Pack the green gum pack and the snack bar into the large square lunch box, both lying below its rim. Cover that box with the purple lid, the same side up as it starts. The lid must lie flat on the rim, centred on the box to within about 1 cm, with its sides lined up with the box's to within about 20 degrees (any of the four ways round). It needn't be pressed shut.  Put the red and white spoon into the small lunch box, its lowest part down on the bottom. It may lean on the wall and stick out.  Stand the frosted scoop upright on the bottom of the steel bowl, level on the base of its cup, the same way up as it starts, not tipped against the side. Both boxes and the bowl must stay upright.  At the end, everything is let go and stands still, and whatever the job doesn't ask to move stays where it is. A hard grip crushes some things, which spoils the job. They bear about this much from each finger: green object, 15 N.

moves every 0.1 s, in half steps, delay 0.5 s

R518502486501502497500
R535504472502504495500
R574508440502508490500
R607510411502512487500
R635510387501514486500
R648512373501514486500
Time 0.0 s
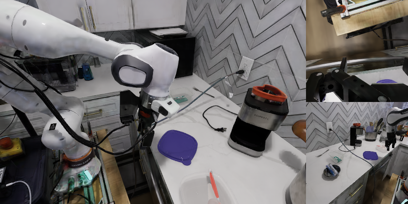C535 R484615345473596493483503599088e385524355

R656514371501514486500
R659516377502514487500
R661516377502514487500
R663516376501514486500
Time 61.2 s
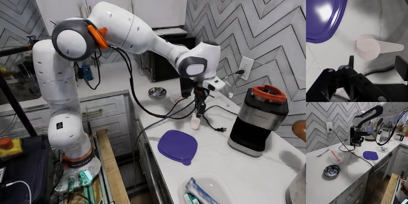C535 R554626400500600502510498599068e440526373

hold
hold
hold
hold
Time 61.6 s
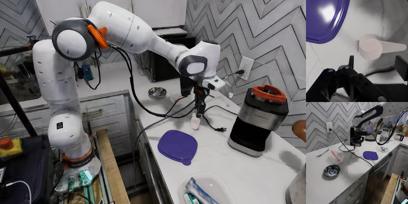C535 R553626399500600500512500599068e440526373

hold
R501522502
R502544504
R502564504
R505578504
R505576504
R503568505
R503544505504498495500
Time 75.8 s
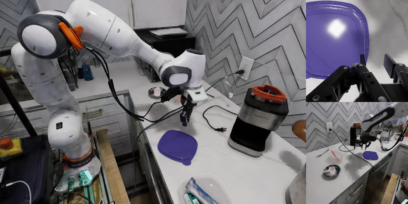C535 R537632387500600500550500587036e427522367

R506546499
R506530499
R504518500
R504508500
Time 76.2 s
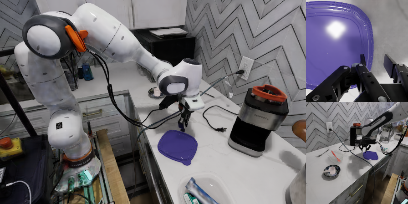C535 R535643387500600500549500587036e430522368

R504504500
R504504500
R504504500
R504504500
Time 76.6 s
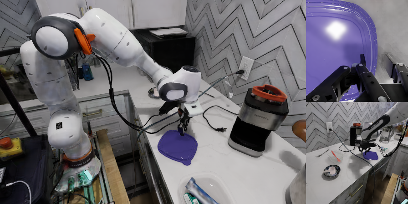C535 R535648386500600500549500587036e433523369

R504504500
R504502500
R504502500
R504502500
R504502500
R504502500
R503502501
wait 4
R500502500500500500464
R500502500500500500464
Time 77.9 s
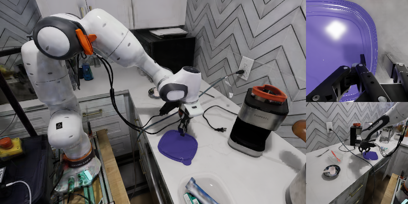C535 R536648386500600500549500587036e433523369

R498504501500500500468
R496504500499500503478
R495506498499500503487
R495504498499500503487
R495504498499500503487
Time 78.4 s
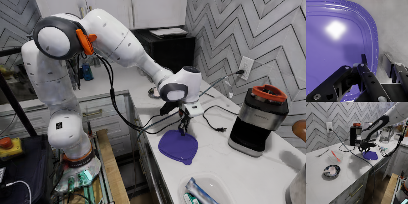C535 R536648387501600500549500587022e433523369

R495504498
R495504498
R495504498
R495504498
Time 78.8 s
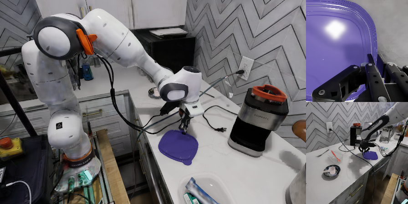C535 R537648387501600500549500587013e433523369

R495482498
R495460498
R495414487499496503490
R494368476499492503490
R492364425500476500490
R487378373499462498490
R480408331497450499490
R476434315496446502490
R476448315496442502490
R478454323496442502490
R481454329496440502490
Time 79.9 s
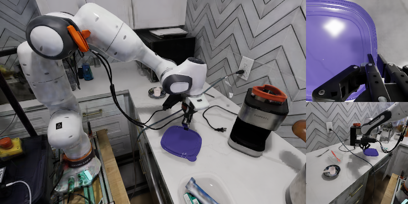C535 R539635381500600501541499591013e429522366

R483452332496440502490
R486478360496450502490
R489506386496460502490
R492532434497474504490
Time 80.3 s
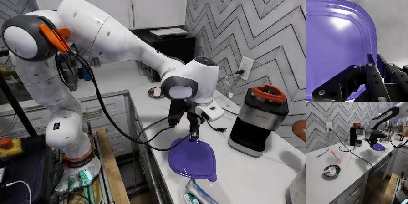C535 R538629352501600502514498599013e425521361

R500548470497486504490
R507534492498494501490
R507516501
R505498502
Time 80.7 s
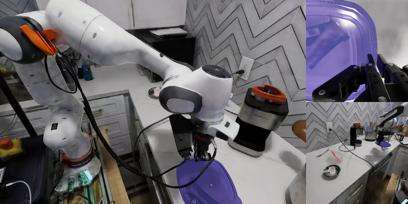C535 R536626331501600501490499599013e425521358

R504484503
R505480504
R505480504
R503480505
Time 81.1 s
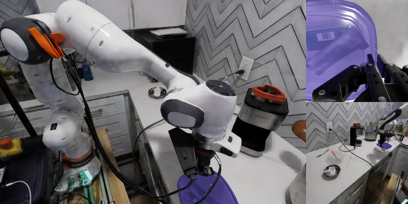C535 R535634325498600500482500598013e430522358

R500484504
R497488506
R496494505
R493500504
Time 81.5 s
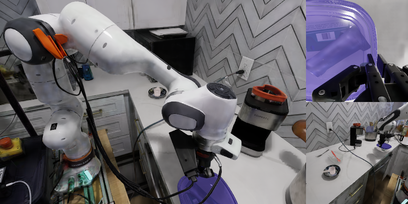C535 R536635324498600500481500598013e431523358

R493504504
R492506502
R492506502
R494504501
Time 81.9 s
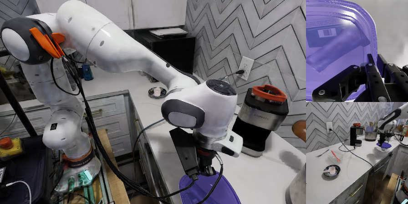C535 R537632325500600500481500598013e430522358

R496502500
hold
hold
hold
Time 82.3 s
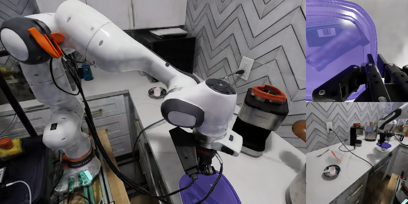C535 R536632325500600500481500598013e430522358

R500504500
R502510499
R502516499
R506520499
R508518498
R510516497
R512512496
R513512495
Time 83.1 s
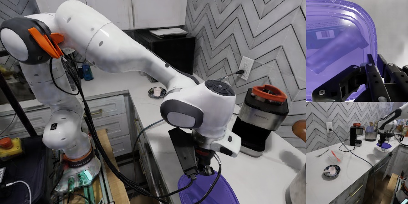C535 R535633325499600500481499598013e429522358

R515510494
R515510494
R513510495498498496520
R509510495499498498520
